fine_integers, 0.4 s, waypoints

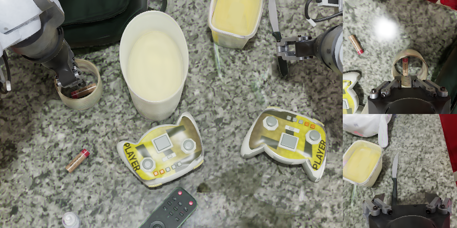R 575 -311 80, 50 -2 -87, -4 -100 0, 89. L 576 94 61, 5 -19 -98, 96 27 -1, 17. Camera 146 1 993, 34 -6 -94, -16 -99 0
57455,-31123,7963,30256,-605,8066,8920,57636,9427,6091,17936,23784,-1865,1741

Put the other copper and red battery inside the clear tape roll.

57446,-31124,7946,30244,-591,8058,8977,48979,11192,8114,15342,26760,-827,2564
